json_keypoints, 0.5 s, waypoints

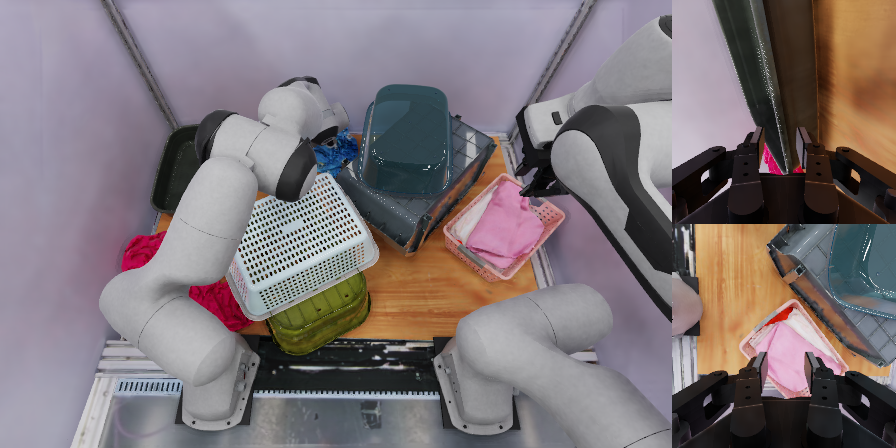R 256 -331 404, 16 6 -98, 98 7 17, 34. L 550 295 78, -34 88 -34, -17 -41 -90, 30. Camera -161 10 953, 50 2 -86, 1 -100 -1
{"right": {"points": [235.9, -337.5, 521.8, 229.1, -332.8, 399.1, 282.3, -329.0, 408.2]}, "left": {"points": [590.3, 190.1, 118.9, 545.6, 285.1, 55.7, 554.1, 305.8, 100.8]}}

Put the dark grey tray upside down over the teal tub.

{"right": {"points": [235.9, -337.5, 521.8, 229.2, -332.8, 399.0, 282.2, -328.9, 408.1]}, "left": {"points": [604.2, 179.1, 88.2, 584.0, 291.9, 44.8, 582.4, 299.5, 94.4]}}
